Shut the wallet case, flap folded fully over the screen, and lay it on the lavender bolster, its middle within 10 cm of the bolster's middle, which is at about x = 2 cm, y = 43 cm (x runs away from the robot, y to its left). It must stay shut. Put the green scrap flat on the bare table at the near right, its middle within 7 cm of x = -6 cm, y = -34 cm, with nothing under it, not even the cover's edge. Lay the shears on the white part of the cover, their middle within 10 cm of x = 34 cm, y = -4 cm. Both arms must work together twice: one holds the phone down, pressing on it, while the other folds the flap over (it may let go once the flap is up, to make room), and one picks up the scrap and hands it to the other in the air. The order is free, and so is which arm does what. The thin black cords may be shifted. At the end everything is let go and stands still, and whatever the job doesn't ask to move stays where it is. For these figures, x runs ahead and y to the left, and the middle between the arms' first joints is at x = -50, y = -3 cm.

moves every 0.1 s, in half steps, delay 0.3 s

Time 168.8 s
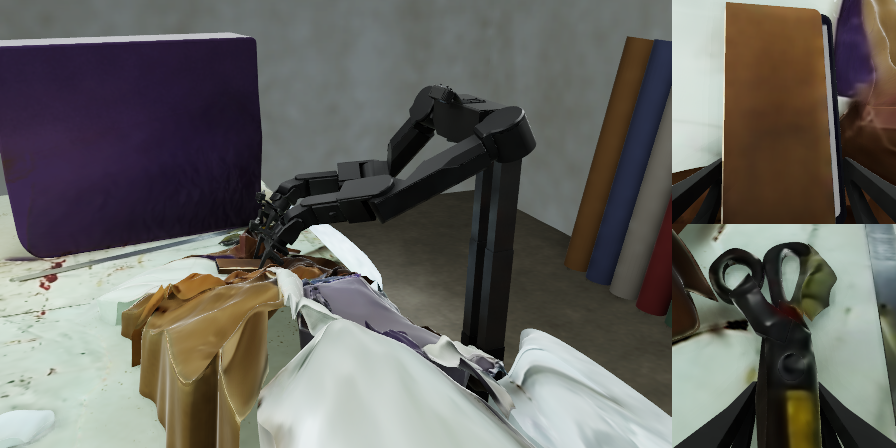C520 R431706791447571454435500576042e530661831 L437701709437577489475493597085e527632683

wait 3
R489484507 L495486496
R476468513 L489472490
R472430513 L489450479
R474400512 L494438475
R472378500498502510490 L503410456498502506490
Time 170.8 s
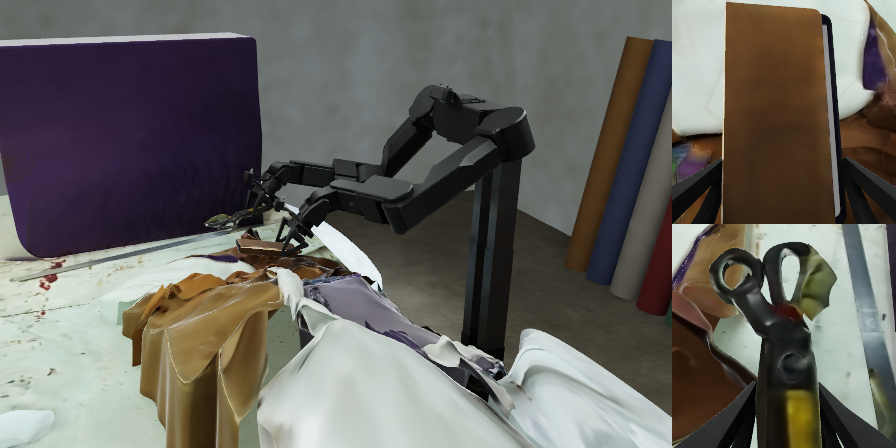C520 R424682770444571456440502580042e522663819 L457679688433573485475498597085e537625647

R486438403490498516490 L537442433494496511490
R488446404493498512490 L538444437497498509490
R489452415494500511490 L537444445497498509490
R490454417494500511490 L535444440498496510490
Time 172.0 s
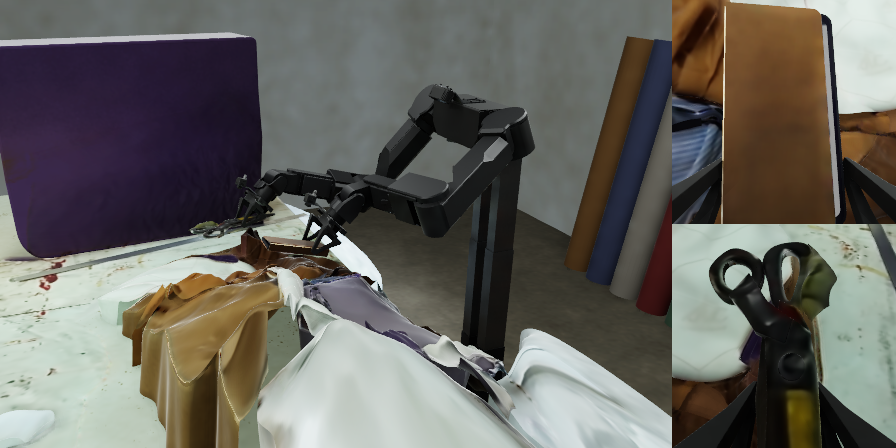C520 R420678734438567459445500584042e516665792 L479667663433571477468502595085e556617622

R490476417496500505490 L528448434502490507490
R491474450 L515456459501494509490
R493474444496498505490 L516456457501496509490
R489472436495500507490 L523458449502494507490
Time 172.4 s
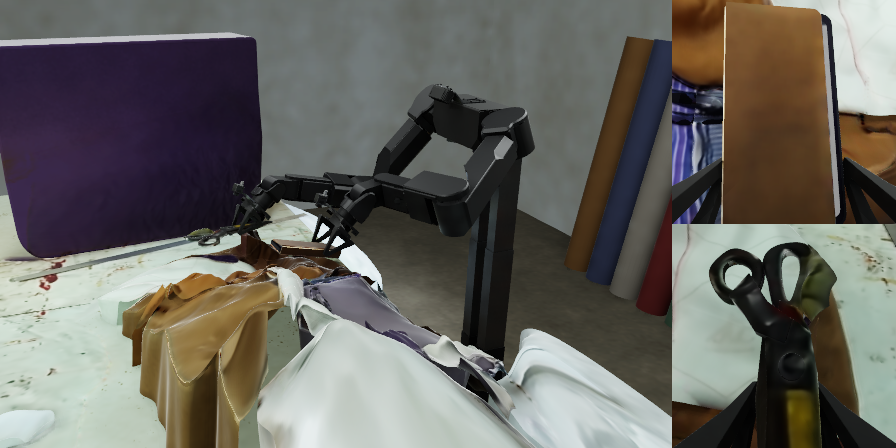C520 R420678718438566458445500583042e513663783 L487663649436571472462502592085e565614615

R490474417495498507490 L535458428502490505490
R495470432493496506490 L521464444500492506490
R495472437496498505490 L520468452502494507490
R488476440496502505490 L525472454504496506490
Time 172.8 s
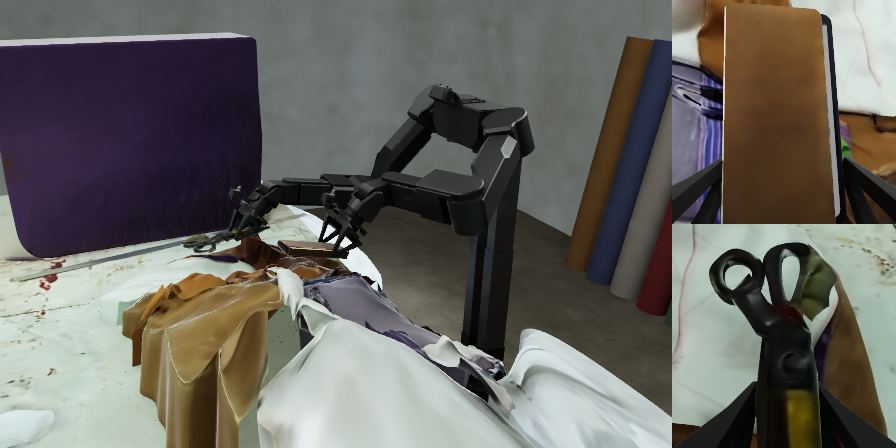C520 R419679707437565458445500583042e511660775 L492660640437571471458500591085e572611610

R488476421496500505490 L539470429502490505490
R497470433496496505490 L526474439501490504490
R498476442496496505490 L522478451502494505490
R489486455496500505490 L526482452505496504490
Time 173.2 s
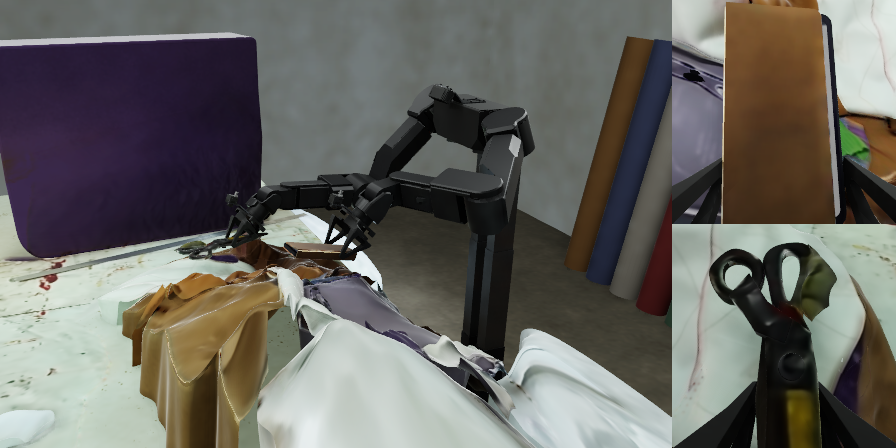C520 R418680697436565458445500584042e509656767 L497657631437571469455499589085e582609606

R488492451 L540482421503488503490
R496498447 L544480410503486503490
R499506455496498505490e486466476 L537480418503488503490
R498518471e485468482 L535480415501488503490
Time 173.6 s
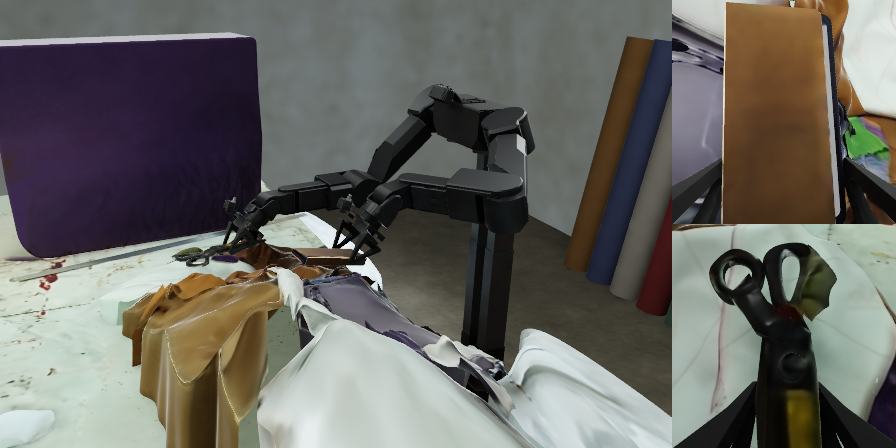C520 R418682688436565458445500584042e507651760 L503658623439573470453496588085e592607603

R494528487 L537484409501486503490
R489530494 L540488408502486505490
R494522487 L535488415501488504490
R498500482 L531500428499488502490
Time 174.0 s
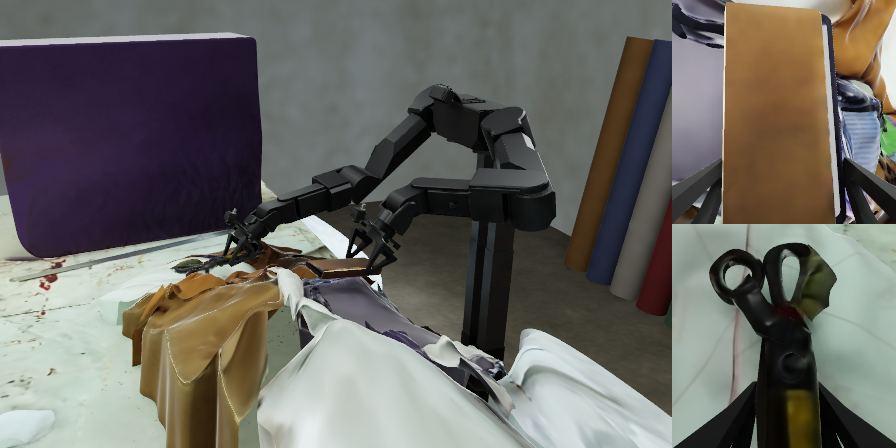C520 R419689683436564457444500583042e505646756 L510659611441576472450494586085e604604601

R503494486 L521510444501490503490
R505494487 L513510458501492504490
R505492487 L511508464499492504490
R505490487 L505502470497494503490
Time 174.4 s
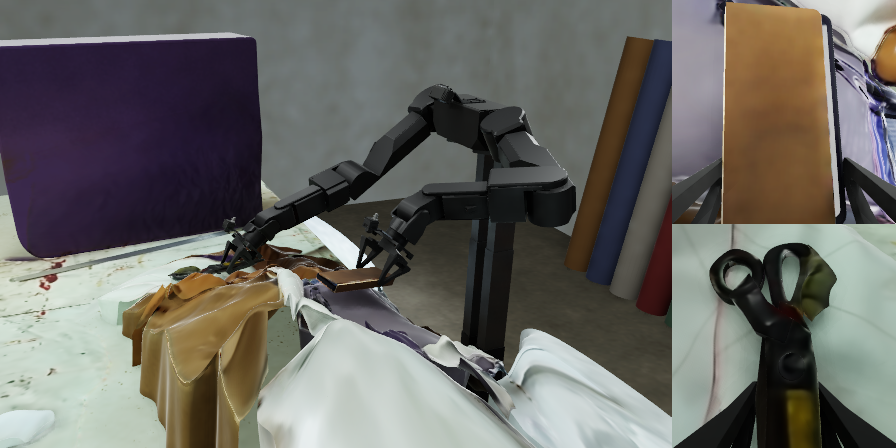C520 R417692683434563458445499584042e504643754 L515662601442576471447491584085e612603600

R505490487 L502500477497496503490
R504492489 L499496480498496506490
R504492489 L500500483499496504490
R504494489 L500500483
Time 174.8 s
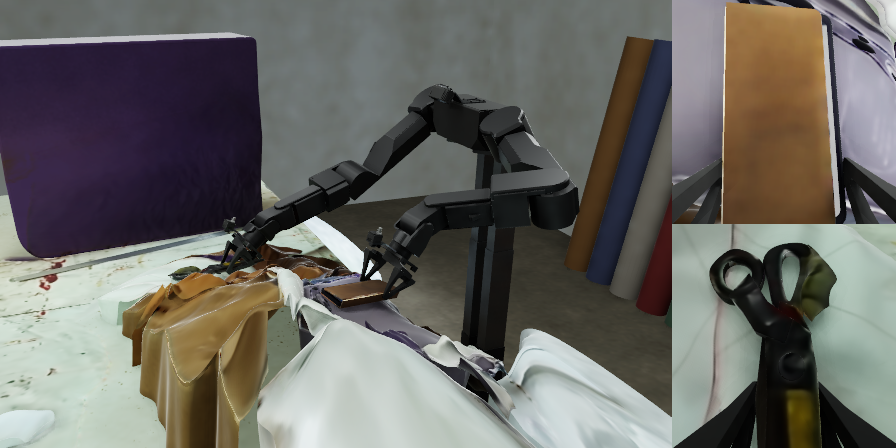C520 R417692683434563458445499584042e504643754 L517667599443577470445492583085e613604601

R503494492 L497502484
R497496501 L497502484
R493496508e493492506 L499500485
R490496509e492490505 L499498485
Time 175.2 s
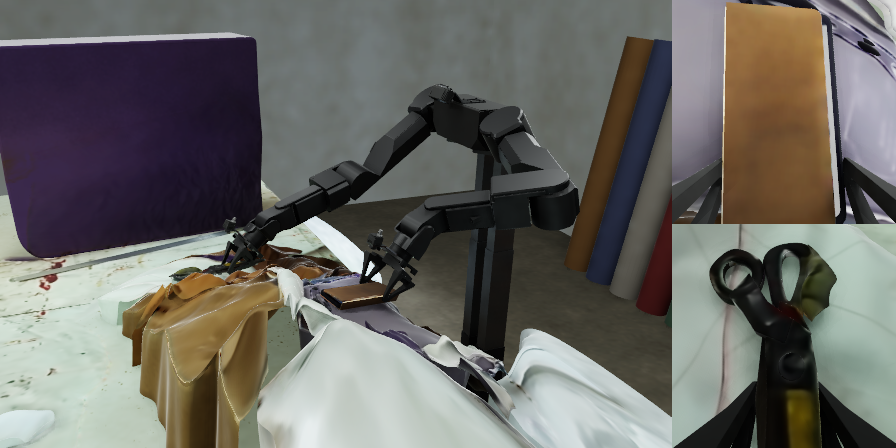C520 R419692680436563456444500583042e504642753 L517668598442576470445491583085e613604601

R489496513507498505490 L499498485
R486496514 L499498485
R489496513 L499498485
R490494511 L498496487
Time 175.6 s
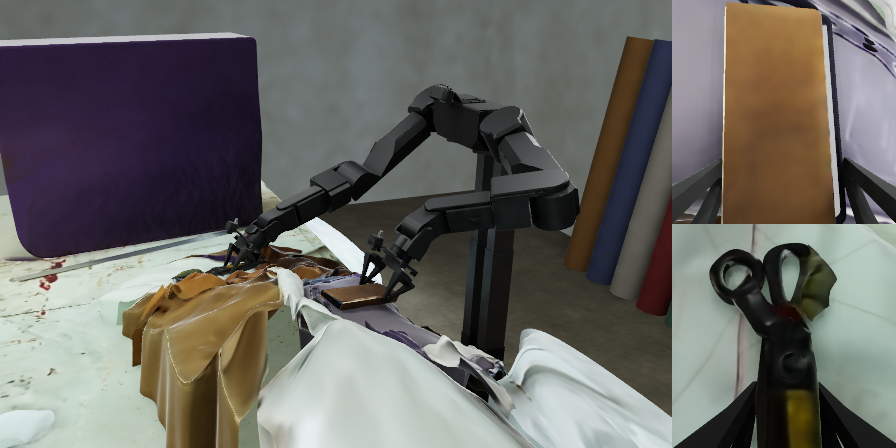C520 R420692679436563455443500582042e504642753 L517669598442575470446491583085e613604601

R491494507 L498496487
R495494502 L498496487
L498496487
L498496487
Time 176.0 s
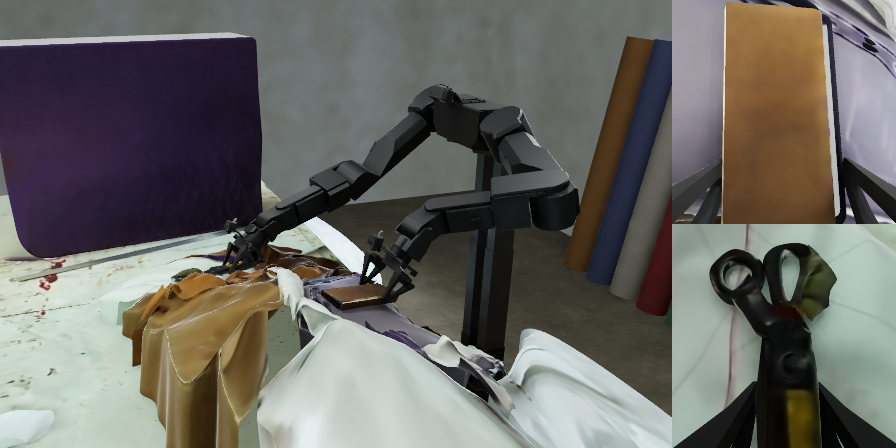C520 R419692681436563456444500583042e504642753 L517669598442575470446491583085e613604601

L498498487
R501500498500500500524 L498496487499496502516
R501500498499500502524 L498498487499496502516
R501500496500500500523 L498496487497496501515
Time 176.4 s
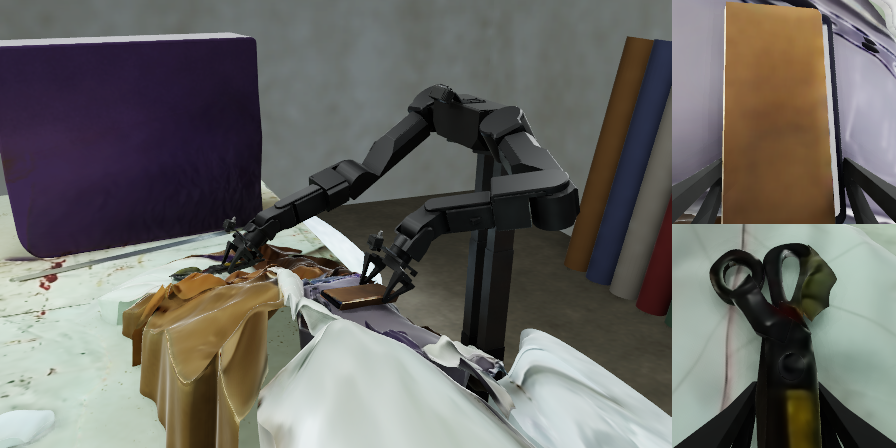C520 R418692681436563456444500583042e503641754 L517669598442575470446491583085e613604601

R508516501503500497505 L498496495
R511526504 L496494501
R512522502 L497494501
R509518503 L497496501
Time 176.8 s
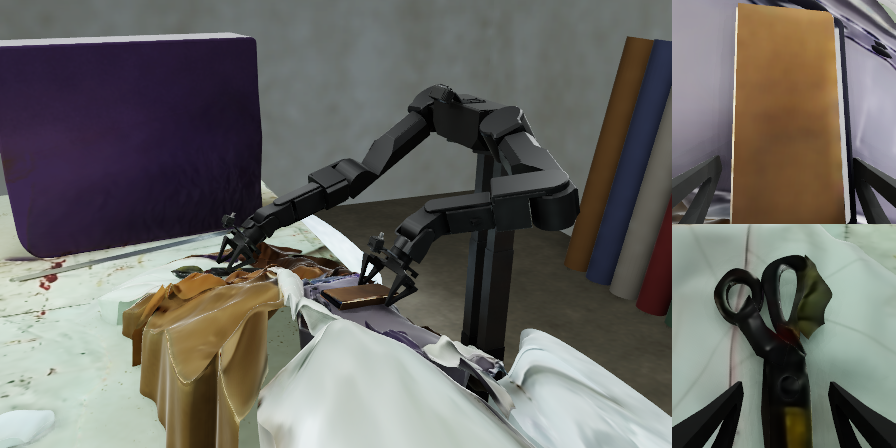C520 R417688680434560455444500583065e503641753 L517669596442575468444492582099e613605601

R524484511 L498460512
R537448520499500497500 L497422525
R538420525483498500500 L472420554500506500487
R533408533475500497500 L449438575499508497487
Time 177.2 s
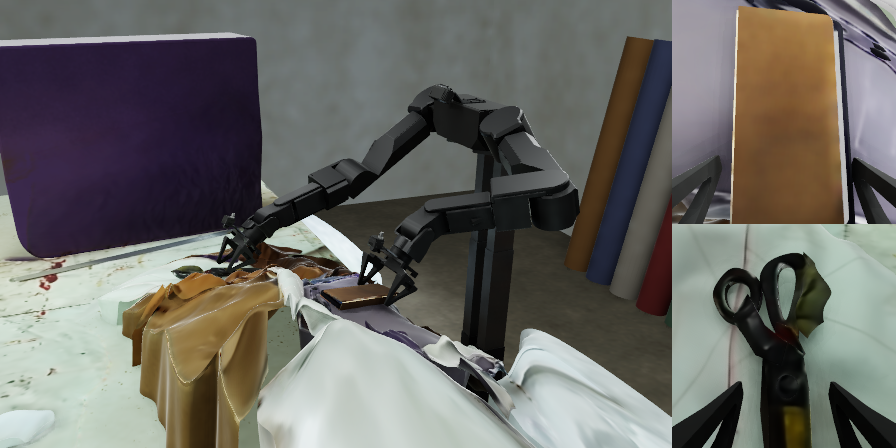C520 R419690681437565458445500583065e505644756 L518669596445577468442492581099e612604601

R538422542466502488500 L433478597500510494478
R548446549459504479500 L423500617503514491486
R549464558458506474494 L430506611501512485478
R546468561460506475494e545552553 L431502601498508487486
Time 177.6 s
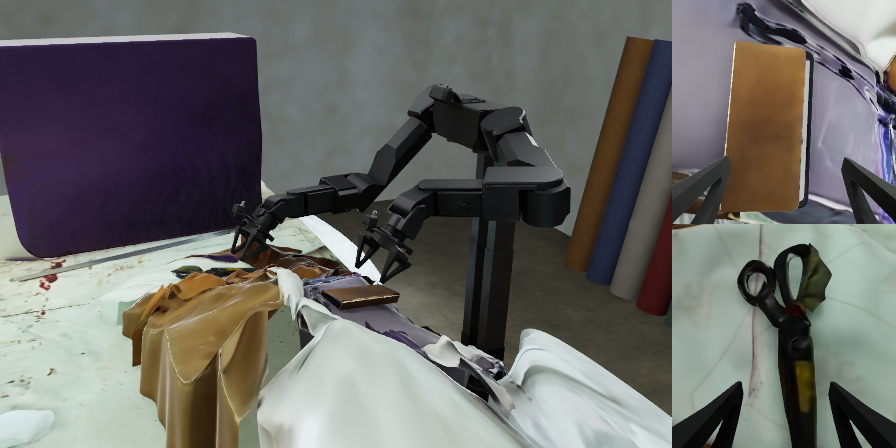C520 R429679685443564449444515581065e512658765 L510658606447578468442494581079e603603601

R543462558461506477494e542544549 L431506594497506484477
R543464563465504479500 L434516587497502480486
R546468560463506474500 L435522578494498476481
R547472558461506473500 L435524578493498474490
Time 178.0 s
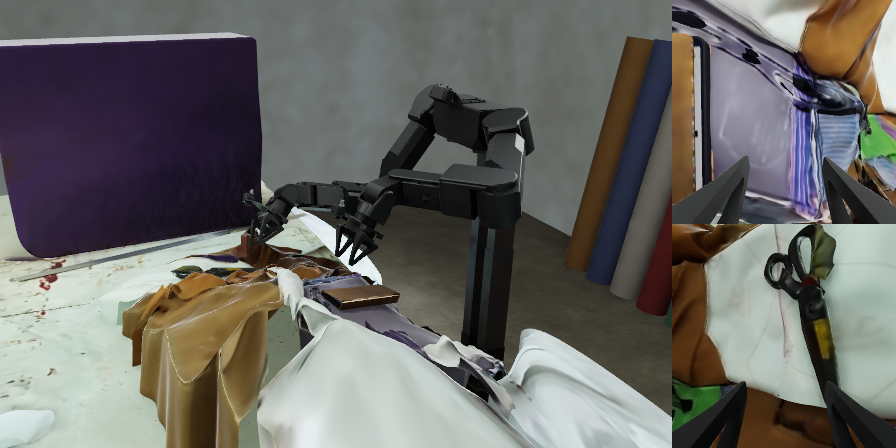C520 R441674693456559432452549573058e521668773 L497660627454585472446498584049e579604607

R548468556460506475494 L438530575490496469483
R550468555463506474494 L440534570487492465490
R553468547461504473494e557532519 L441540568486490463485
R555466541458504474500e555528518 L442542566484490462491
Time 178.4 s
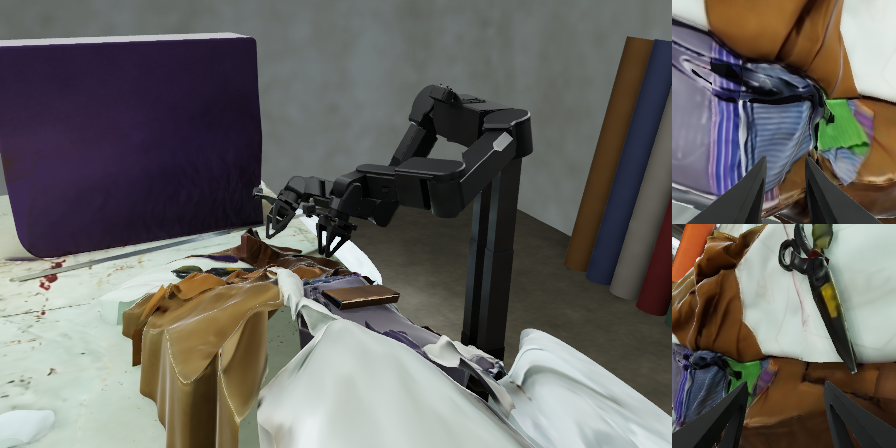C520 R451671704467548419467574558054e531676778 L486665645472591470446511583024e554602623

R554474552465506474500 L449544545486490469487
R552476557465506472500 L456544522487490478493
R547472547461506473495e554520515 L478544485490490488500
R543470535460506475495e549518518 L492544463491492495500
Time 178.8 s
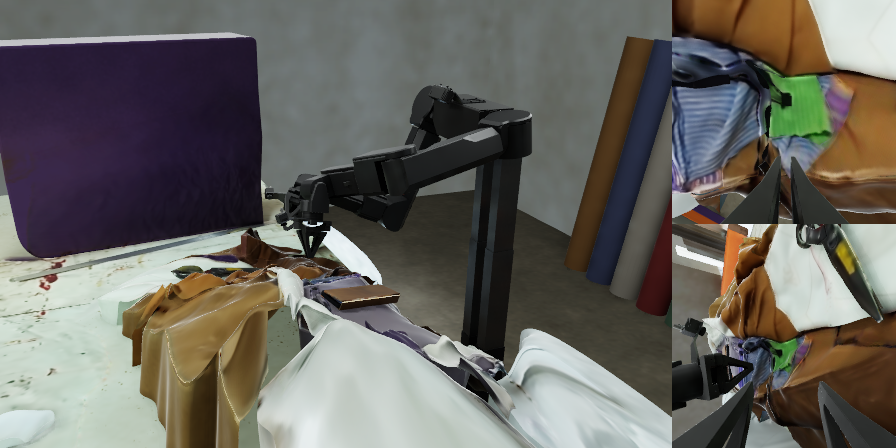C520 R463666712475532409486592536048e541681781 L476675663498593464450530581000e533599645

R528488534483504487500 L509544469497494497500
R514492533496504499500 L510534474
R505490521 L504514482
R499494519e500500523 L502504482e500494500
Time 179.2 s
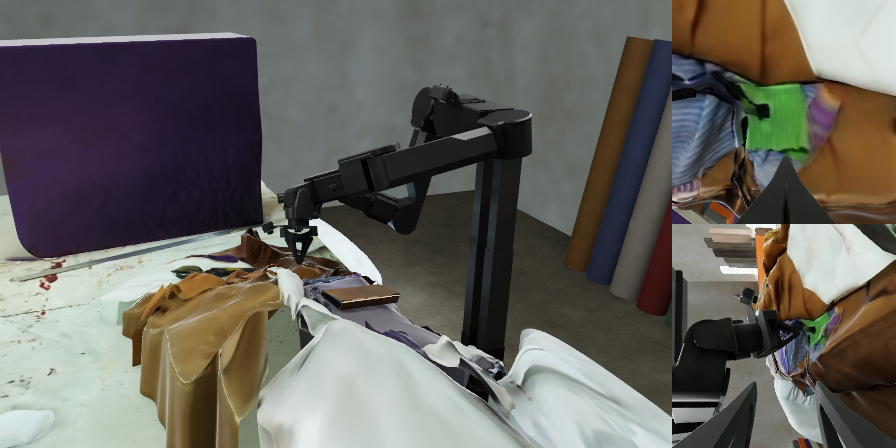C520 R472663717479514403505599513044e550685783 L472682662504592460449536578000e527602656

R496500518e500500523 L504502484
R498502516 L502498484
R502500507 L501498485
R502500505 L501498485
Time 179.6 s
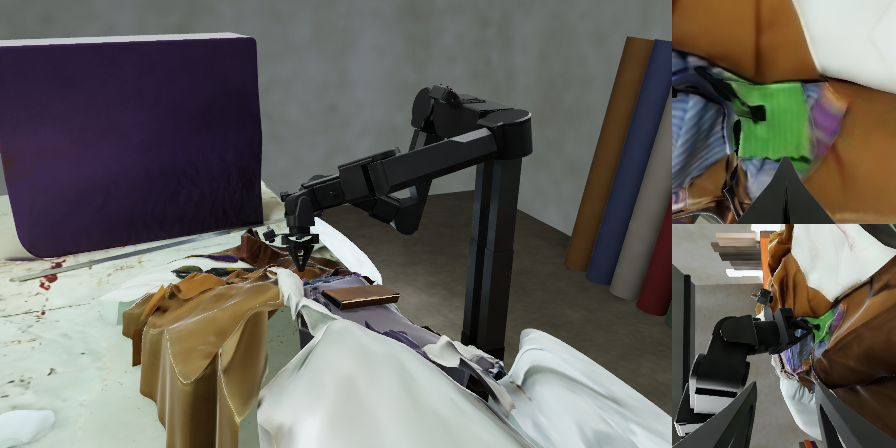C520 R472661719478513403504599513044e551685784 L474685662506592462448535578000e527604656

R501500504 L502500490
L501498492
L500498494
L500496494
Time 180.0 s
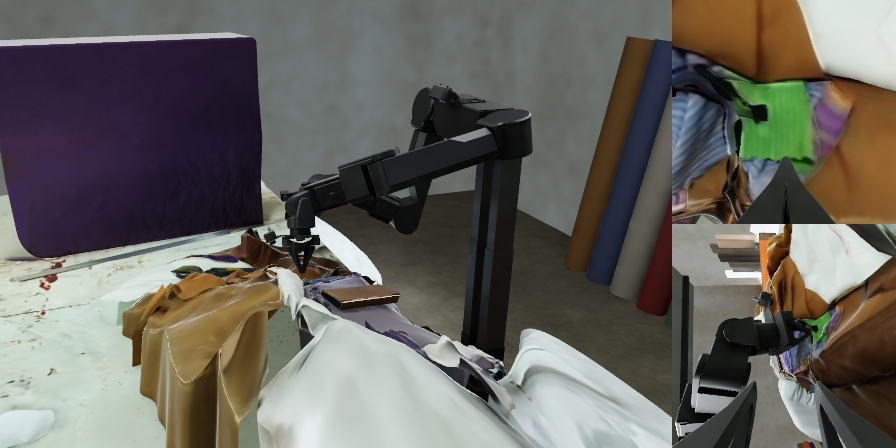C520 R472661720478513403504599513044e551685786 L474685661505592461448536577000e527604656

L500496494
L500498494
hold
hold
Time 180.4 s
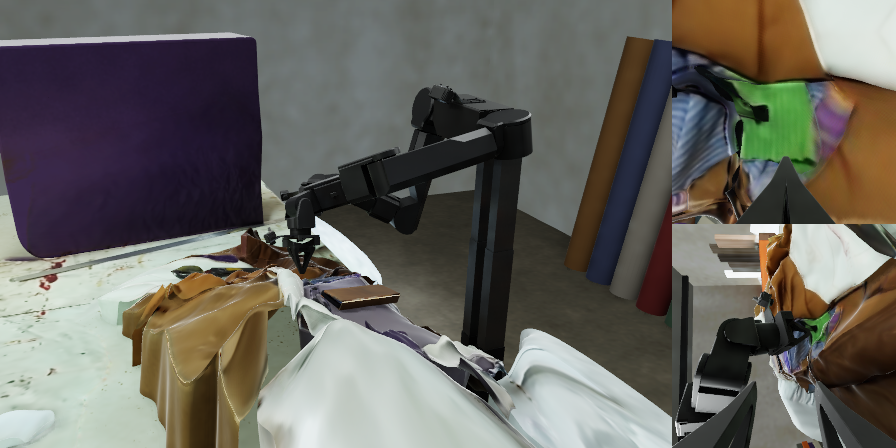C520 R472661720477514404504599513044e551685786 L473685661505592460448536577000e527604656

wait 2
L500520489500504500500
L499536480500506500500
L504534478
L505538481
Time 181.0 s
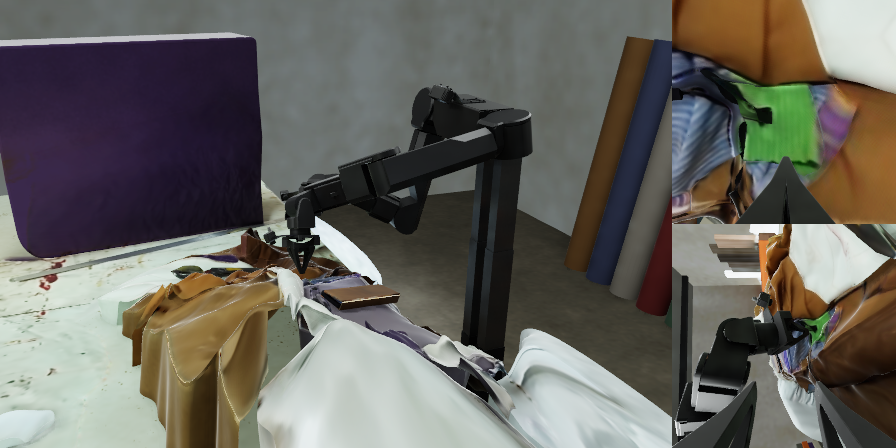C520 R472661720477514404504599513044e551685786 L473685660503592460449536578000e528604656

L500536487
L500532487
L501524496
L502520501
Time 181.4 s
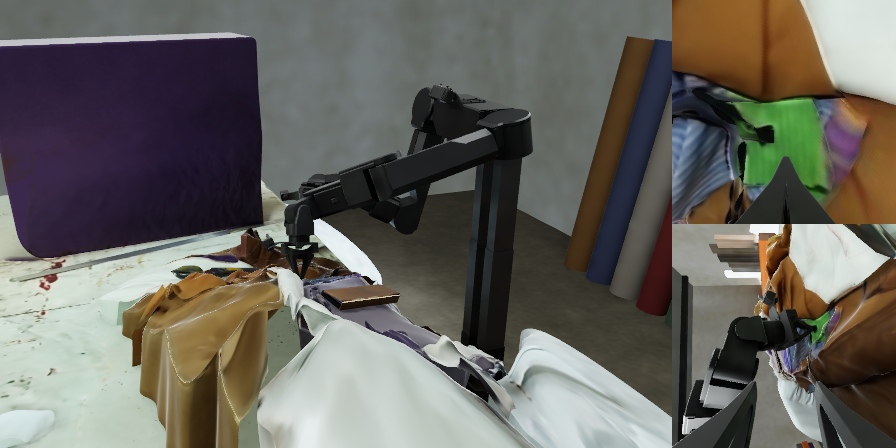C520 R472661720477514404504599513044e551685786 L472689655503591459450537578000e528607655

L501520503
L502518505
L504516508503500499540
L501510509503500499540
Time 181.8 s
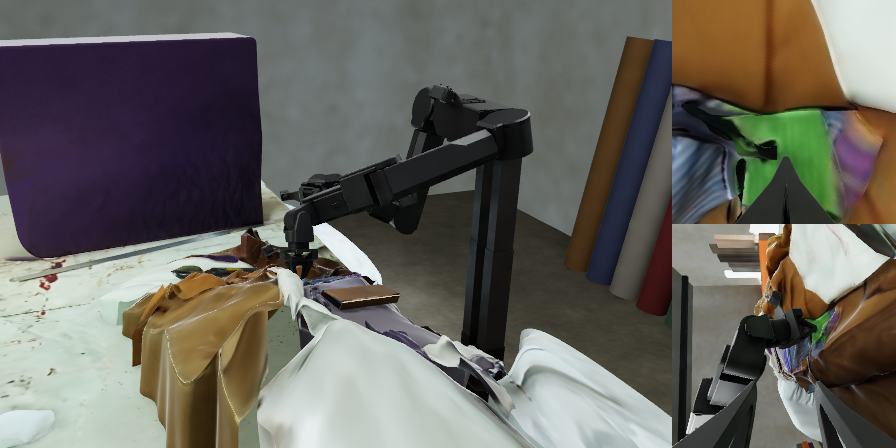C520 R472661720477514404504599513044e551685786 L472692653503591459449537578000e528609655

L501508509502500501540
L502506507502500501540
L501508509503500499540
L503508510503500499540
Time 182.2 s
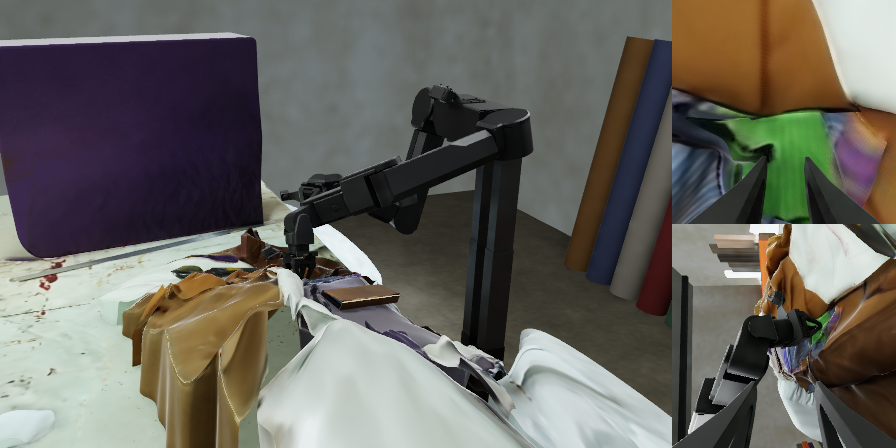C520 R472661720477514404504599513044e551685786 L472693653503591459450537578042e529610655

L501504504500500500528
L499500504502500501514
hold
hold
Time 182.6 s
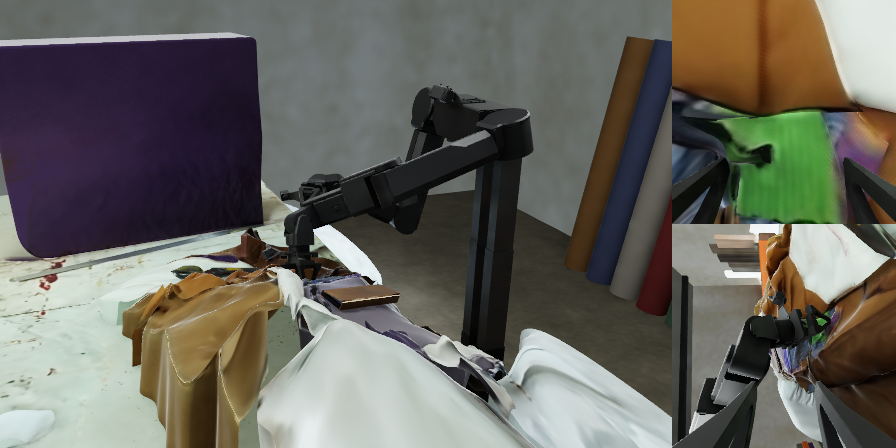C520 R472661720477514404504599513044e551685786 L473694653504591460450537578096e529610655

hold
hold
L503506499
L504512499
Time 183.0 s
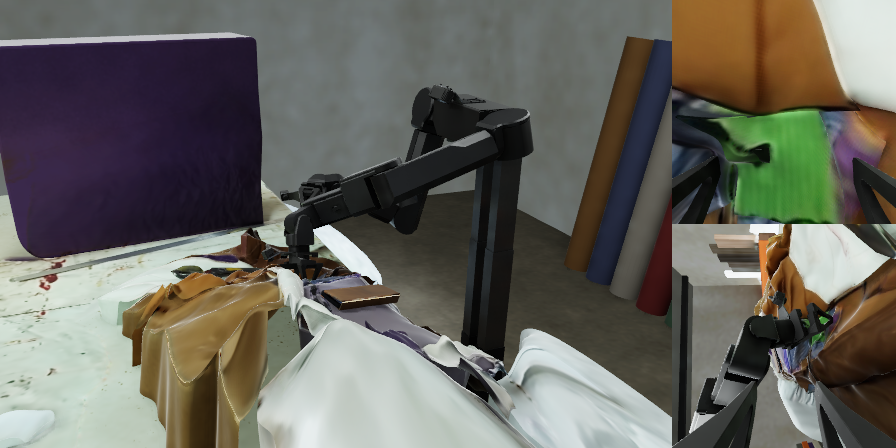C520 R472661720477514404504599513044e551685786 L472694653504592460449536578099e529611655

L507516498
L507514498
L505506498
L501502496
L501500496
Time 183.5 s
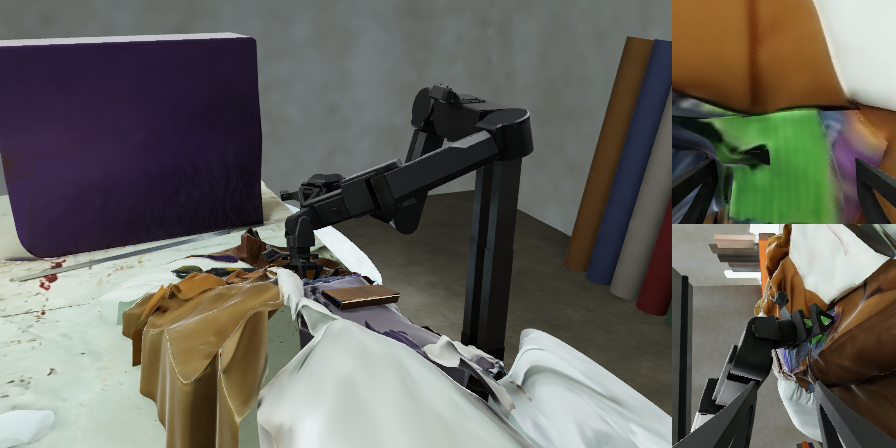C520 R472661720477514404504599513044e551685786 L473696654504592460450536579099e529612655

L501500496
L501500496
L501500496
L501500496
L501500496
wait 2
L500500500500502500494
L500500500500502500494
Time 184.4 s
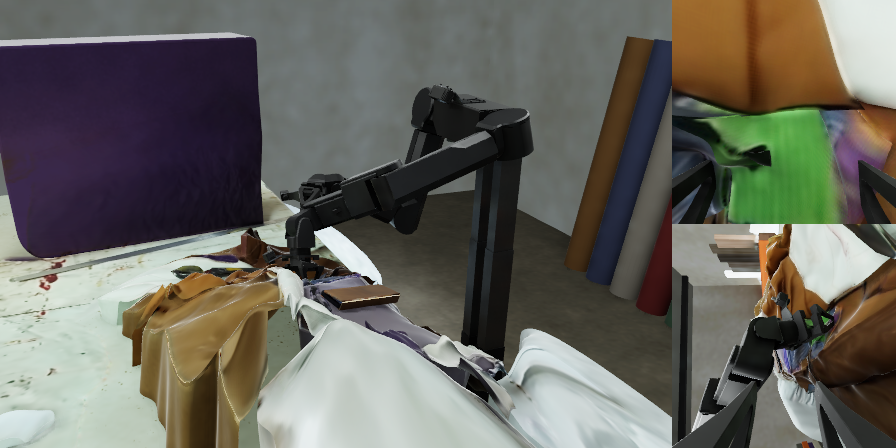C520 R472661720477514404504599513044e551685786 L473696653504592460450536578099e529612654

L500500500498500499488
L500500500498500499488
L499500502500502500488
L499500504500502500488
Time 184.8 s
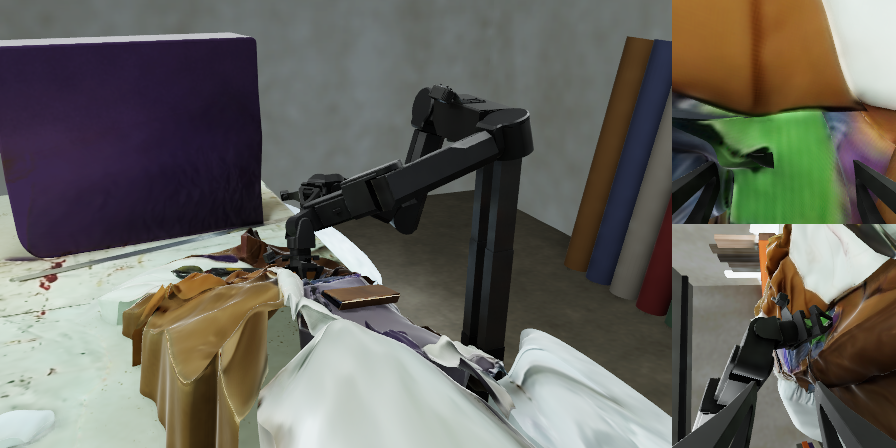C520 R472661720477514404504599513044e551685786 L473696653504592460449536578090e529612654

L499500502500500500488
L499500502500500500494
L499500502500500500494
L499500502500500500494
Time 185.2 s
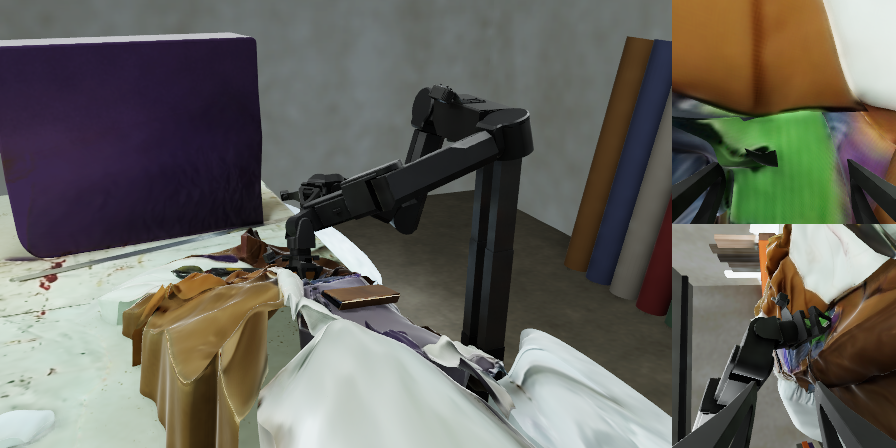C520 R472661720477514404504599513044e551685786 L473696653504592460449536578086e529612654

L499500502500500500504
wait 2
L499500502500500500514
L499500502500500500513
L499500502500500500509
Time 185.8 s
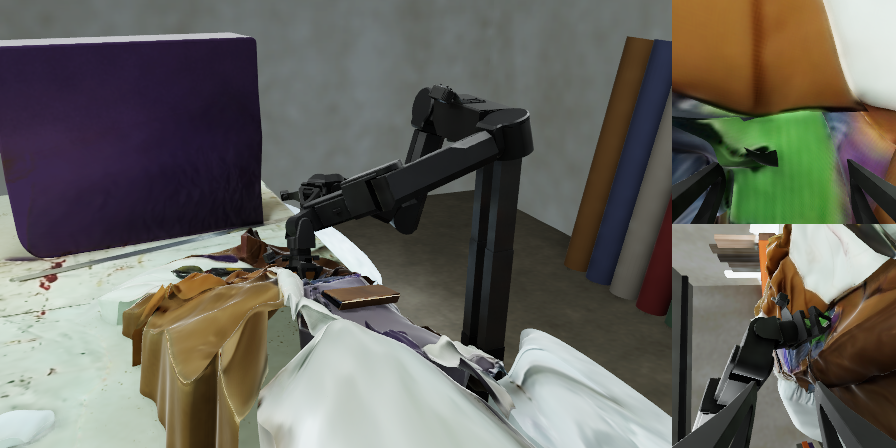C520 R472661720477514404504599513044e551685786 L473696653504592460449536578086e529612654

hold
hold
hold
L496486505
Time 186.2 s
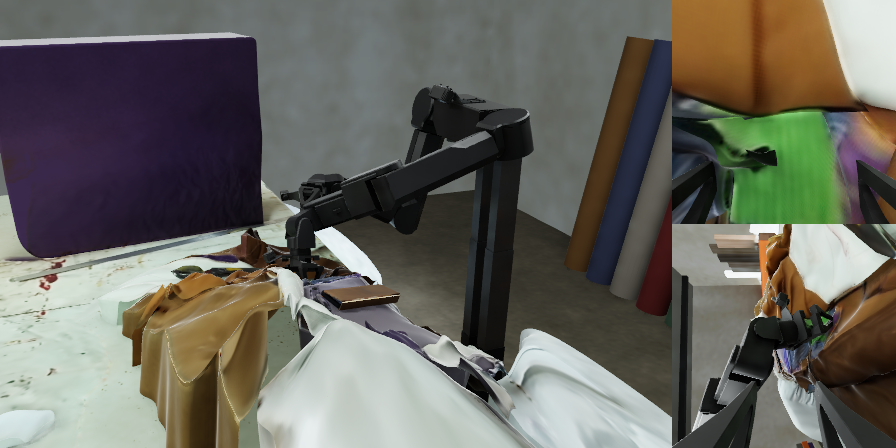C520 R472661720477514404504599513044e551685786 L473696653504592460449536578097e529612654

L492472510
L492466516500502500494
L490460522499504502494
L491472518499504502488
L495490515500504500488
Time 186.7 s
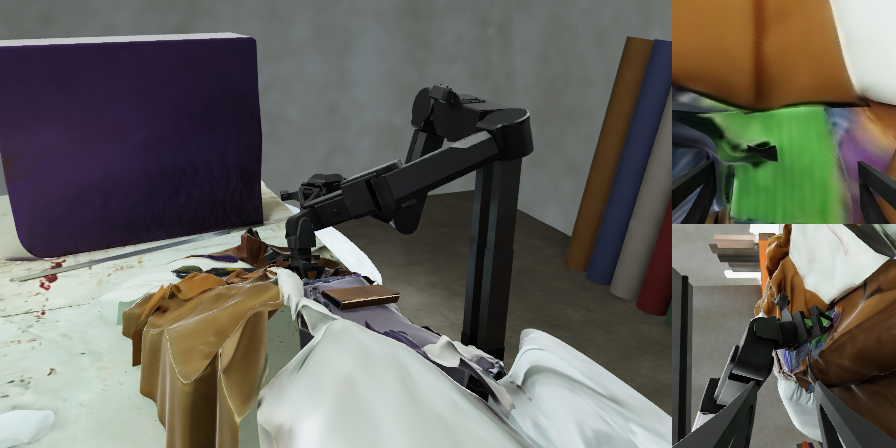C520 R472661720477514404504599513044e551685786 L473694654505592461449536578093e529611655

L498500510500502500488
L501498504500502500488
L501498503500500500488
L501498503500500500488
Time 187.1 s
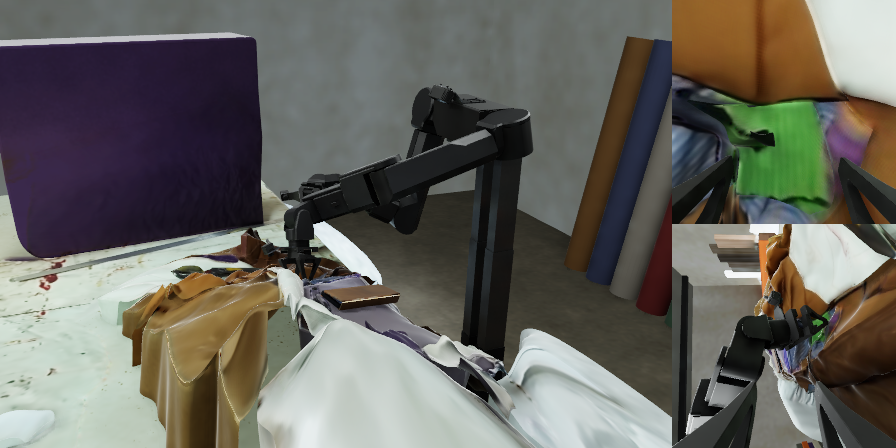C520 R472661720477514404504599513044e551685786 L472691656504592460449536578077e528609655

L501500503500502500488
L499498502500502500488
L501500503501500498488
L501500498500500500488
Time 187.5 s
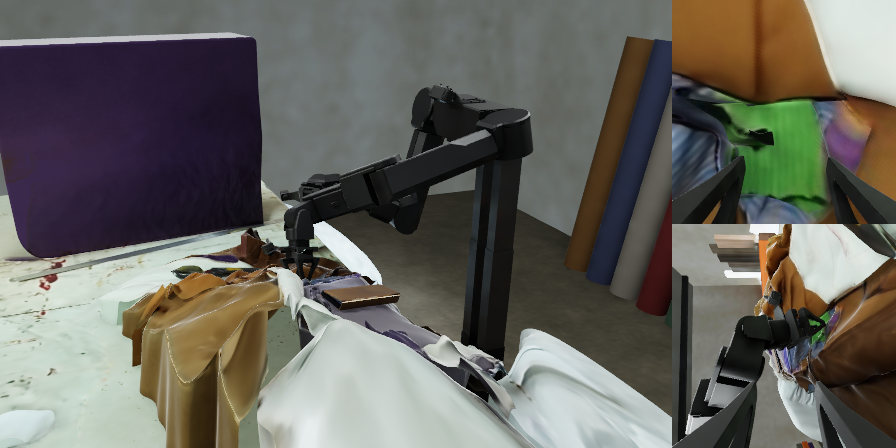C520 R472661720477514404504599513044e551685786 L472691656504592460449536578057e528609655

L499498497498500499488
L500498500500500500488
L498498499500500500488
L497498501500500500488
